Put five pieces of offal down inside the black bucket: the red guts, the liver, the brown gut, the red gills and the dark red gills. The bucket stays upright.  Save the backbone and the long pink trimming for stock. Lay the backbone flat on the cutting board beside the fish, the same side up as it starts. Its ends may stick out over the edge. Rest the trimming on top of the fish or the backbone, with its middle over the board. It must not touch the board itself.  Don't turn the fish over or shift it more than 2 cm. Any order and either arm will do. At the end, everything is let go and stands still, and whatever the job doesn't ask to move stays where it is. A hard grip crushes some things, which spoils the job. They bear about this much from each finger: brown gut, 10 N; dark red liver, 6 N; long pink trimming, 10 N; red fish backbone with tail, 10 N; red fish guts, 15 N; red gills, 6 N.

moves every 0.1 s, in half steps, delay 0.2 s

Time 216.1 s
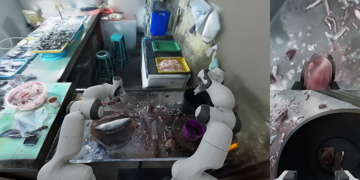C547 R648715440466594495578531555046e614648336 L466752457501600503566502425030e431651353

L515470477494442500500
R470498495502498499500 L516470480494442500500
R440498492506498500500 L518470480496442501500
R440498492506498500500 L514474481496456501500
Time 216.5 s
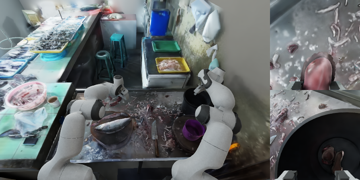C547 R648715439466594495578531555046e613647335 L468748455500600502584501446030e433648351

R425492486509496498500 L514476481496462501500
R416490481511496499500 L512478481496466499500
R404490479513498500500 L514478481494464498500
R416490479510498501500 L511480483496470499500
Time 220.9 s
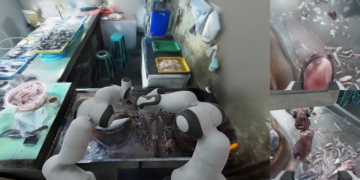C547 R522727419464588532567501574052e572616320 L485743439499600500554501584030e449637340

R461528532505502504500 L517488486501484498500
R464522531505502504500 L516488488501486498500
R466518529 L516488490501486496500
R468516530 L514488489499488496500
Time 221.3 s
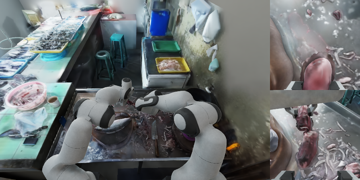C547 R519732420464588532567500574052e571619323 L486743438498600500549501587030e450637339

R469514528 L514488489499488496500
R469516528 L514488489501488496500
R471512527 L513486491501490498500
R475508526 L513486491501492498500
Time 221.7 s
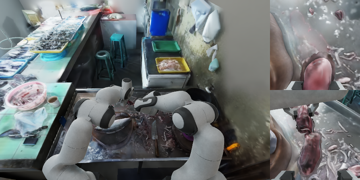C547 R517734421464587532567500574052e570621325 L486743438498600500545501589030e450636339

R478504525 L512486493501494498500
R480500523 L512488493499494496500
R481500521 L511490493
R484502518 L506492493
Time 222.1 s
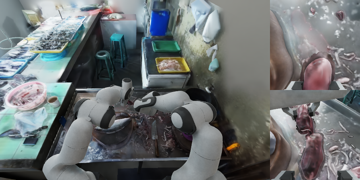C547 R516735422464587533567500574052e569622326 L487742438499600500543500590030e451636338

R488502511 L501496496
R496502507
hold
hold
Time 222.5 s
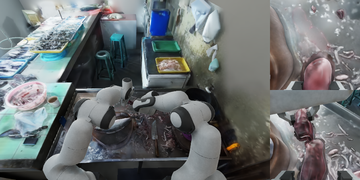C547 R514735424463586534568500574052e569623327 L488741437500600500542500591030e451635337

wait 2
R503498497
R503498497
R503498497
R503498497
R501498496
R501498496
R501498496
R501498496
R501498496
R501498496
R501498496
R501498496
R501498496
R501498496
R493510502
R485520508
R477532514500498500500
R470540518
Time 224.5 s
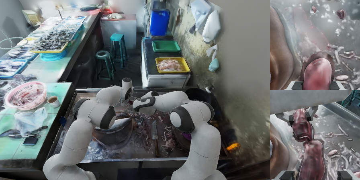C547 R514735424463586534568500574052e569624328 L488741437500600500542500591030e451635337

R467544526
R473536527500500500500
R476534530
R480530532
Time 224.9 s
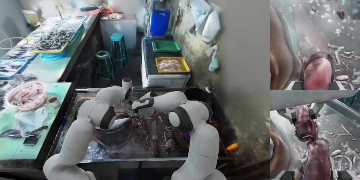C547 R511738424463587533566500575052e568626329 L488741437500600500542500591030e451635337

R478530531502500501500
R479530529
R477530529
R479530529501500502500
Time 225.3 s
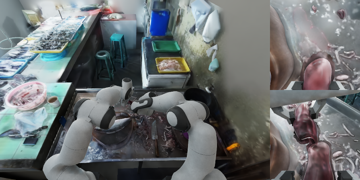C547 R509741425463587533566500575052e566628331 L488741437500600500542500591030e451635337

R481526528
R486522525
R487518523
R487516521
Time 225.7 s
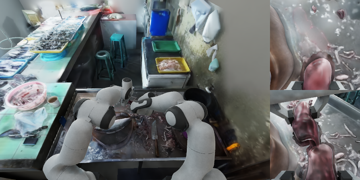C547 R508742426463587532566500575052e566630333 L488741437500600500542500591030e451635337

R488514519
R488514519
R489514516
R494512513
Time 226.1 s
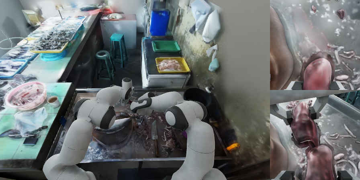C547 R508743427462587532566500575052e565631333 L488741437500600500542500591030e451635337

R498508508
R501502504
hold
R501496498
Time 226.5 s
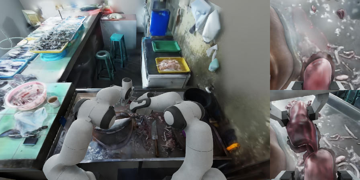C547 R507745429462586533566500575052e565633335 L488741437500600500542500591030e451635337

R501496496
R501496496
R501496496
R503496497
R503496497
R503496497
R503496497
R501496496
R501496496
R501498496
R502498494
R502500494
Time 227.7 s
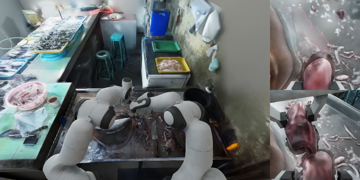C547 R506744429462586533566500575052e565633335 L488741437500600500542500591030e451635337

R502500494
R502500494
R501500496
hold
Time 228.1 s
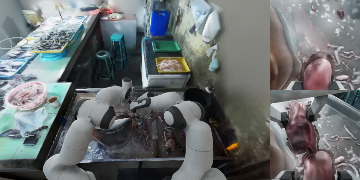C547 R507744429462586533566500575052e565633335 L488741437500600500542500591030e451635337

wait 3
R503500503
R505500506
R503500505
R503500505
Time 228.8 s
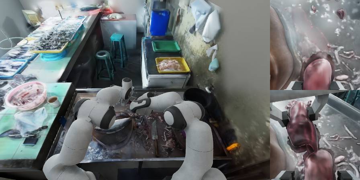C547 R507744429462587533566500575052e565633335 L488741437500600500542500591030e451635337

R501500504500498500478
R499500504500498500478
R499500504500498500489
hold
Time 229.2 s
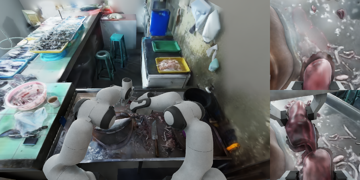C547 R507744429463587533566499575028e565633335 L488741437500600500542500591030e451635337

hold
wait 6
R499500502499500502510
R499500502499500502510
R498502501499500502506
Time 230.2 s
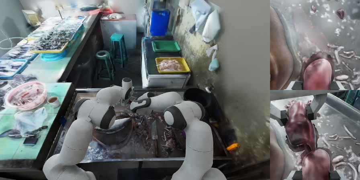C547 R507744429463587533565499576032e565633335 L488741437500600500542500591030e451635337

hold
hold
hold
R500504500500500500490
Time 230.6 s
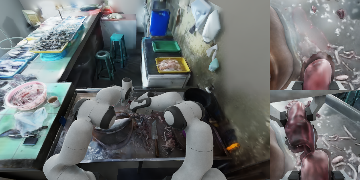C547 R507744429462586533565500576037e565633335 L488741437500600500542500591030e451635337

R500504500500502500490
R500504500500502500495
hold
hold
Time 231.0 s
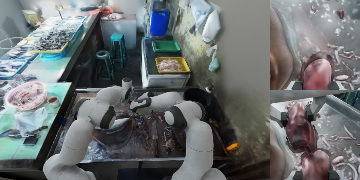C547 R507744429462586533565500576028e565633335 L488741437500600500542500591030e451635337

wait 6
R500500500500502500509
R500500500500500500509
R499500502500500500506
hold
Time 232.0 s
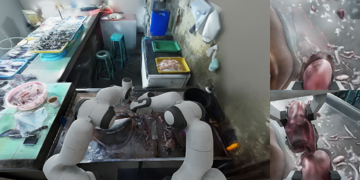C547 R507745429462587533566500576035e565633335 L488741437500600500542500591030e451635337

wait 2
R499498502501500498492
R499498502501500498492
R500498500500500500494
hold
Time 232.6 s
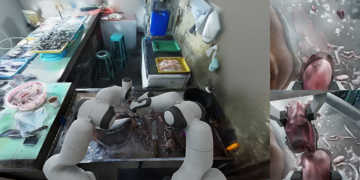C547 R507745429462587533566500576028e565633335 L488741437500600500542500591030e451635337

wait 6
L500500500502500501523
L500500500501500502523
L500500500501500502512
hold
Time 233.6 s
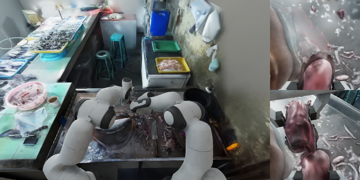C547 R507744429462587533566500575028e565633335 L488741437500600500542500591055e451635337

hold
hold
hold
hold
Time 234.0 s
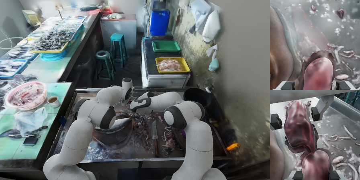C547 R507744430462586533566500575028e565633335 L488741437500600500542500591052e451635337

R526492483 L496472499
R550484467 L494444498
R550484465 L495444496
R569474466500498494500 L476434489496504499500
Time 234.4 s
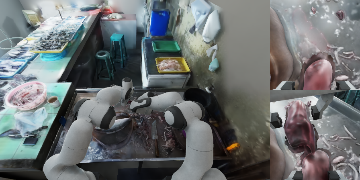C547 R508744429461586532566501575028e567632335 L488739438499600501542499591052e451634336

R578464469498496491500 L458434481496508499500
R586458470497494491500 L441432474494512500500
R571464471497492491500 L447448474494512498500
R574462476495492490500 L434460468494514498500
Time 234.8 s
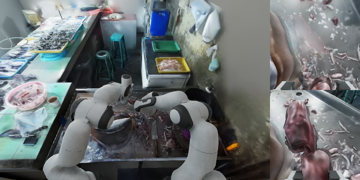C547 R519741427463587532567501574028e572628332 L484730438499600503543498590052e449630334

R576462483493490489500 L423472464494518498500
R584460490489490488500 L410478460494522498500
R572466490491490489500 L425484465494518498500
R579466494491490487500 L424484467497520497524
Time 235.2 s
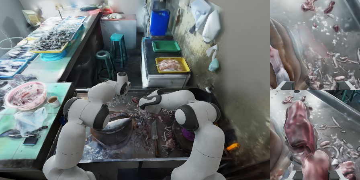C547 R529736426464589529566502575028e576623328 L475724436499600502548499588052e444624331

R581466495492490485500 L422482466497520497524
R590462498490490484500 L414482466499522498512
R573468499491492487500 L430486470499518498500
R577464502491492487500 L426484469499520498500
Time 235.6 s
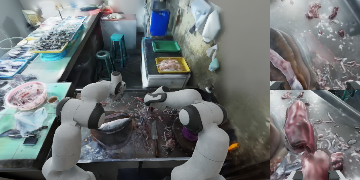C547 R540732427468591524564502577028e580620324 L463722433498600500554501584078e439620328

R578464505491490487500 L424484469499522496500
R588460507491490487500 L416482468501524496500
R573466507493490489500 L431484471501518496500
R577466508493490489500 L428484470501518498500
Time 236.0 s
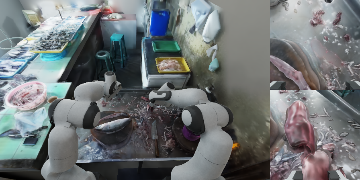C547 R551727428471594520563503578026e582617321 L452720431499600500561501579076e435616325

R579466507491490487500 L426482469501520498500
R589462510489490486500 L417482469501524498500
R500500500500500500500 L500500500500500500500
R500500500500500500500 L500500500500500500500
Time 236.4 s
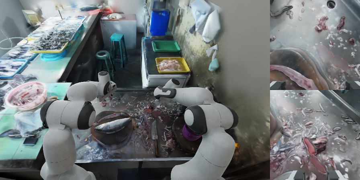C547 R562722429474595516561503579026e584616320 L441718428498600500566501575076e431614322

R485508495 L518504503
R494506498 L511506503
R501506498 L505506504
R502506499 L503506503
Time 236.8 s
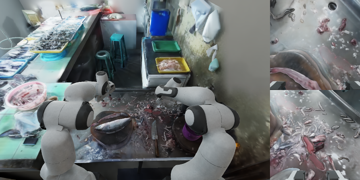C547 R562721430474595516561504579026e584616319 L440717428498600500566501575076e430613321

R502506499 L503506503
R490518499501494490526 L530512505
R477530499501490482526 L555518506501498496500
R466542500502486473516 L523512501501504496500
R460546502502484471500 L478504496501510498500
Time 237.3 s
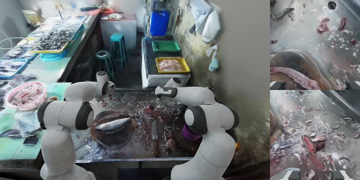C547 R561723429476596515559503580053e583616320 L443718428499600500566501575076e430613322

R459548504502484471500 L434492491501514498500
R475536507502488478500 L432490490501514498500
R478534510502488478500 L420484480501516498500
R479534513503488476500 L418480473501518498500
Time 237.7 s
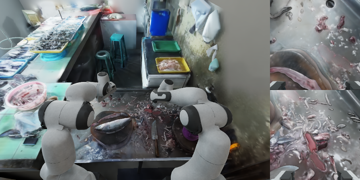C547 R554729428487598513552496585053e578618322 L439718428499600500569501573076e430613322

R475538515502486471500 L412476467501522498500
R478530516502490478500 L431480471501518496500
R473532519502490478500 L430478470501518496500
R475534520503488476500 L426478469501520496500
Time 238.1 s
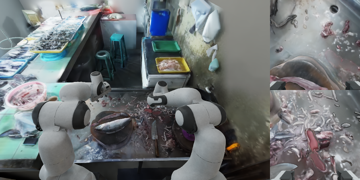C547 R549734427497599513545490589053e574620325 L427716426498600500574501568076e426611320

R473540519502486471500 L416478466501522498500
R480532519503490476500 L432482469501518498500
R470540518502486471500 L457486475499514498500
R463548518500482465500 L485490481499510498500
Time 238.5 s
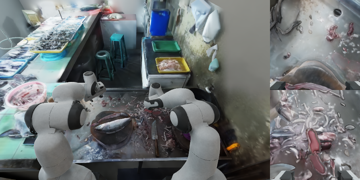C547 R544739427506599514537485592053e568623327 L415714424499600500578501562076e423609318

R455558518501478456500 L500494485499508498500
R447564517500476452500 L502496486499506498500
R454568522502476451500 L502496486499506498500
R465566527502478452500 L503494489
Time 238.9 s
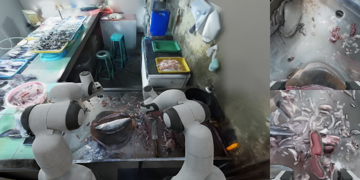C547 R537746426520597516523480595053e561628330 L413714423499600500580501560076e421609316

R485548529503484463500 L503494490
R503544532504492474500 L502494494
R517538534503498482500 L503498497
R522534532504500487500
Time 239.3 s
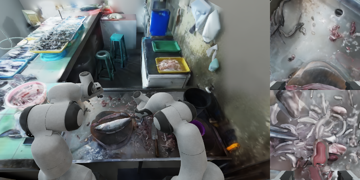C547 R530755426534592519509477597053e552635333 L413713422499600500581501559076e421608315

R520532529503502490500
R515528525503500490500
R511524524504500493500
R510520524504500493500
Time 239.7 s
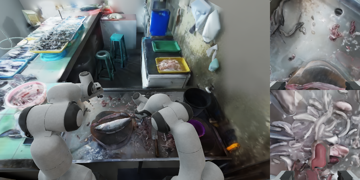C547 R533760428536591518508477597053e550640335 L414713421499600500581501558076e421608315

R510520524504500493500
R510520524504500493500
R510518522504500493500
R508512521506500495500
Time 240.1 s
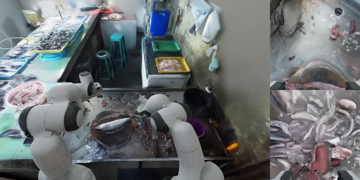C547 R533763429537591518508478597053e550642336 L414713421499600500581501559076e421608315

R509506519506500495500
R507502519506500495500
R507500519506500495500
R507500519506500495500
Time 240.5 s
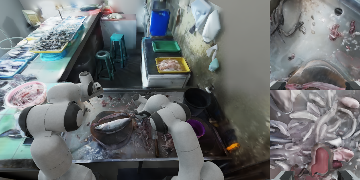C547 R533765429538591518508478597053e549643337 L414713421500600500581500559076e421608315

R506502516
R503504509
R501502504
hold
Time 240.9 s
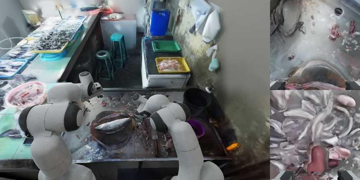C547 R534765431539590520507475597053e549644337 L414713421500600500581500559076e421608315

hold
hold
hold
hold
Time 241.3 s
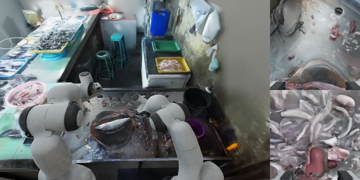C547 R534765432539590520507475597053e549645337 L414713421500600499581500559076e421608315

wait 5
R508516500504504501500
R517530505508508502500
R515530505508506502500
R517538507508504502500
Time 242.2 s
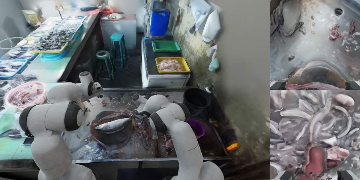C547 R535766432540589521509474596053e549645338 L414713421500600500581500559076e421608315

R512540508508504502500
R510538509508504502500
R505530510506502502500
R503526511
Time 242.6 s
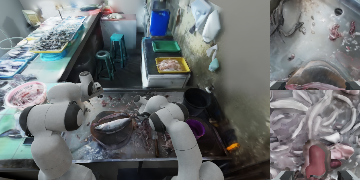C547 R538770432541589522512471595053e549648339 L414713421500600500581500559076e421608315

R502522513
R502522515
R502524515
R502522513
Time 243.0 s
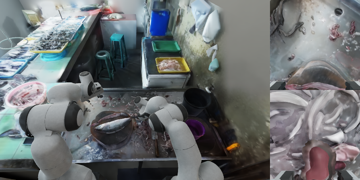C547 R539773432541588522513471595053e548650339 L414713421500600500581500559076e421608315

R502522513
R500518513
R498516512
R499512510
